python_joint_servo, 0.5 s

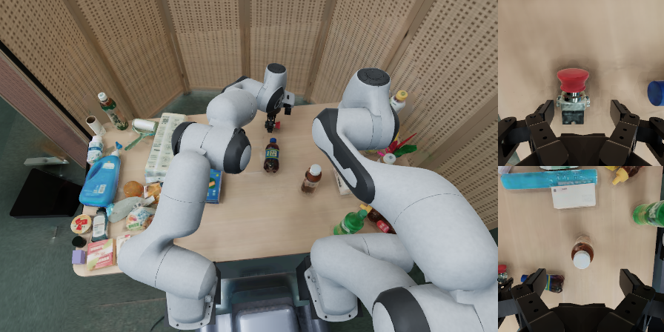R joints 0 -42 0 -154 0 113 45, 333 -251 321, 3 0 -100, -100 0 -3, 85. L joints -21 55 -8 -73 8 126 25, 658 -90 35, -3 1 -100, -98 19 3, 68. Camera -124 36 1105, 47 -1 -88, -5 -100 -1
right.servo_j([0.004, -0.726, -0.005, -2.681, -0.002, 1.981, 0.783])
right.gripper.move(0.085)
left.servo_j([-0.375, 0.962, -0.139, -1.278, 0.136, 2.201, 0.439])
left.gripper.move(0.068)

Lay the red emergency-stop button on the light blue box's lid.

left.servo_j([-0.381, 1.017, -0.135, -1.230, 0.145, 2.233, 0.453])
